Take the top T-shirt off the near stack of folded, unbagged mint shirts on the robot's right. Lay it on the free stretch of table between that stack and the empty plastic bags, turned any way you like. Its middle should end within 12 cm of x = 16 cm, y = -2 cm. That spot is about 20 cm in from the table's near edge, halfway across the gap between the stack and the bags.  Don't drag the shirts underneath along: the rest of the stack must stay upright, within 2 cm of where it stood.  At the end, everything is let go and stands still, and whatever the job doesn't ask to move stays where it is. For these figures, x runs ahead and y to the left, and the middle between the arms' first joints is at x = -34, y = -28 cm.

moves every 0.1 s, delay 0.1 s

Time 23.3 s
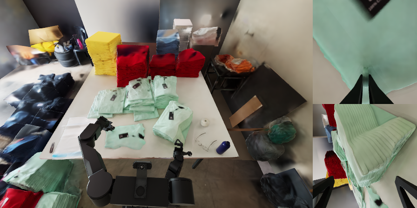C548 R550754366507537592498593463099e528780269 L392785414528596500457513411009e384697351

L502503499
hold
hold
hold
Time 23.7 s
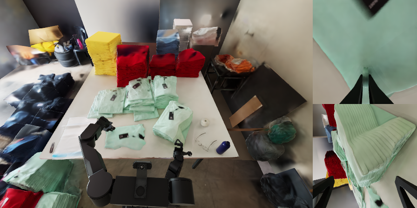C548 R550754366507537592498593463099e528780269 L393785414527596500457512411009e385697352

hold
L500500500500500500532
L500500500500500500532
L500500500500500500526
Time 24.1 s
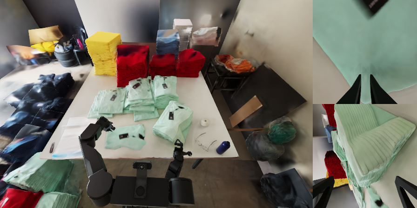C548 R550754366507537592498593463099e528780269 L393785414527596500457512411033e385697352

L500500500500500500507
hold
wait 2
L500490500
L500480500
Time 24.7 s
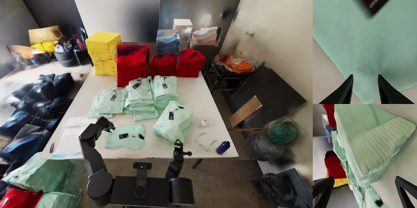C548 R550754366507537592498593463099e528780269 L393785413527596499457511411039e384696351

L494464500
L487449502
L472447499
L466454494
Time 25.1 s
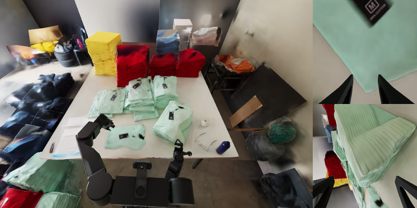C548 R550754366507537592498593463099e528780269 L391771414527596499455512411039e382690350

L476474494
L488488497
L496496498
L497497498
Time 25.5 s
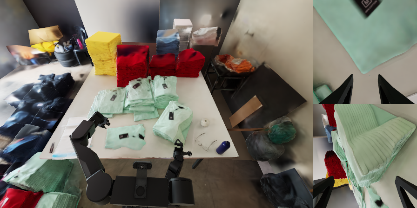C548 R550754366507537592498593463099e528780269 L386765413527596500456512411039e379684347

L497497498
L496497499
L496497498
L495498498
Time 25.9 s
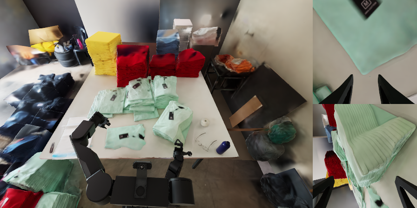C548 R550754366507537592498593463099e528780269 L386765412527596499456512411039e378684347

L496498499
L499498501
L501498502
L501498502
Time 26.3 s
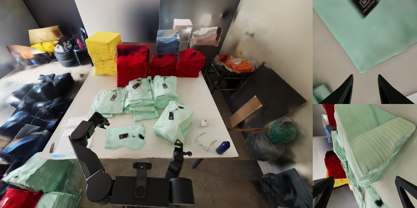C548 R550754366507537592498593463099e528780269 L385765412527596500456512411039e378684346

hold
hold
hold
hold
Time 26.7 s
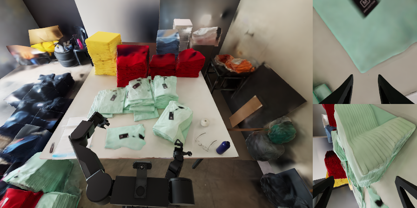C548 R550754366507537592498593463099e528780269 L385765412527596500456512411039e378684346

hold
hold
hold
hold
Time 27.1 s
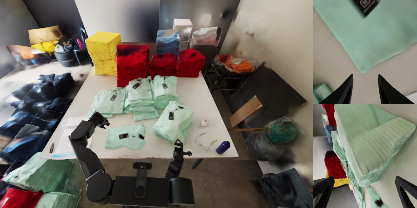C548 R550754366507537592498593463099e528780269 L385765412527596500456512411039e378684346

hold
hold
hold
hold
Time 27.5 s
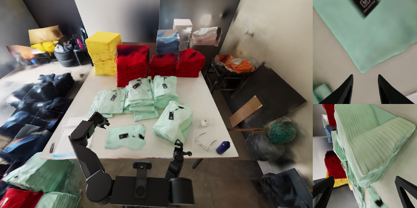C548 R550754366507537592498593463099e528780269 L385765412527596500456512411039e378684346

hold
hold
hold
hold
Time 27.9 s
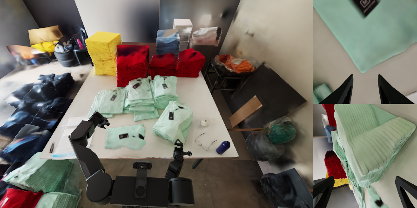C548 R550754366507537592498593463099e528780269 L385765412527596500456512411039e378684346

done
